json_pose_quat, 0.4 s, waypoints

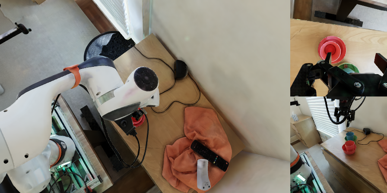R 382 -19 237, -29 4 -96, -18 98 10, 88. Camera 408 -140 1065, 9 14 -99, 85 -53 0
{"arm": {"position": [0.382, -0.019, 0.237], "rotation": [0.143, 0.098, -0.984, -0.035], "gripper": 0.088}}

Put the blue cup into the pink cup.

{"arm": {"position": [0.503, 0.042, 0.116], "rotation": [0.087, 0.096, -0.991, 0.009]}}
